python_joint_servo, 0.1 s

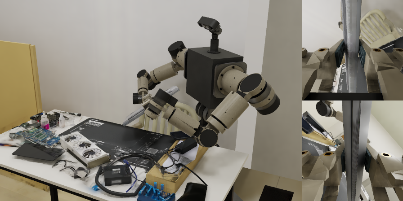R joints 148 -58 -10 96 -118 -37 -60, 340 -54 165, 33 91 26, 45 -39 81, 20. L joints -137 -87 118 -81 -96 87 114, 391 85 205, -32 -91 -27, -44 39 -81, 24. Camera 948 1613 831, -32 -88 -34, -94 34 0
right.servo_j([2.588, -1.012, -0.182, 1.670, -2.061, -0.652, -1.051])
right.gripper.move(0.020)
left.servo_j([-2.389, -1.526, 2.057, -1.407, -1.673, 1.527, 1.988])
left.gripper.move(0.024)

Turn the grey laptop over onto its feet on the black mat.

right.servo_j([2.615, -1.006, -0.204, 1.690, -2.025, -0.656, -0.908])
right.gripper.move(0.000)
left.servo_j([-2.397, -1.514, 2.070, -1.411, -1.694, 1.511, 1.823])
left.gripper.move(0.000)
